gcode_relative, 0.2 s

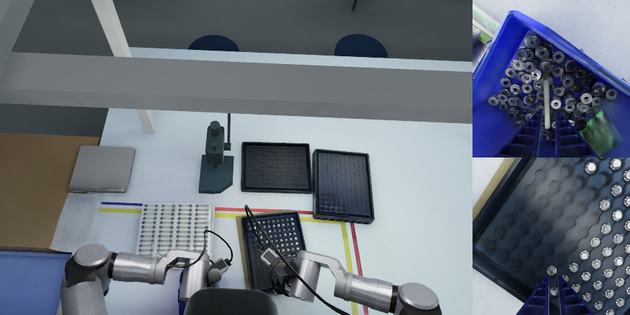R 270 -183 47, 16 18 -97, 74 -67 0, 11. L 212 85 44, -1 0 -100, -77 -64 1, 16. Camera 80 -24 1280, 46 0 -89, 4 -100 2

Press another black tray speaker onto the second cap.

T1 G91 G1 X-1.6 Y0.1 Z-10.3 A0.0 B0.0 C0.0 S10.6
T2 G91 G1 X-0.1 Y0.0 Z18.8 A0.1 B0.1 C0.1 S16.7
